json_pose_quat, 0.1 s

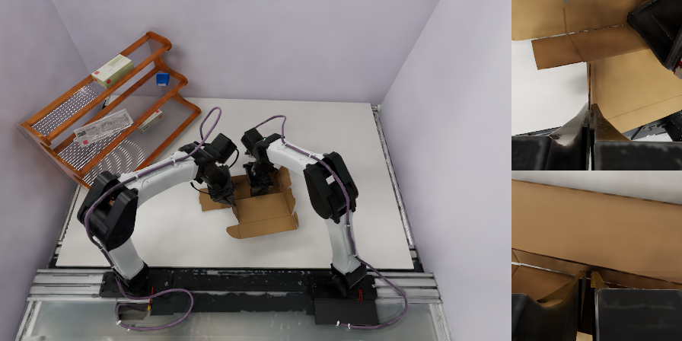R 290 -36 18, -6 23 -97, 23 -94 -24, 8. L 234 34 92, 9 -34 -93, 25 -90 35, 1. Camera -184 1 969, 52 -4 -85, 0 -100 5
{"right": {"position": [0.290, -0.036, 0.018], "rotation": [0.118, -0.986, -0.118, 0.015], "gripper": 0.008}, "left": {"position": [0.234, 0.034, 0.092], "rotation": [0.179, 0.975, 0.130, 0.023], "gripper": 0.001}}

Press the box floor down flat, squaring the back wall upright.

{"right": {"position": [0.317, -0.048, 0.044], "rotation": [0.069, -0.989, -0.107, -0.076], "gripper": 0.014}, "left": {"position": [0.227, 0.042, 0.091], "rotation": [0.165, 0.977, 0.136, 0.007], "gripper": 0.000}}
